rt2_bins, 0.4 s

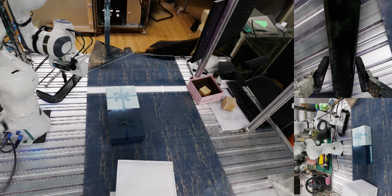R 136 253 23, -6 -14 -99, 89 -46 1, 46. Camera 317 -508 773, 22 63 -74, 97 -17 15

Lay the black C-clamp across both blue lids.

0 128 127 164 127 129 127 255
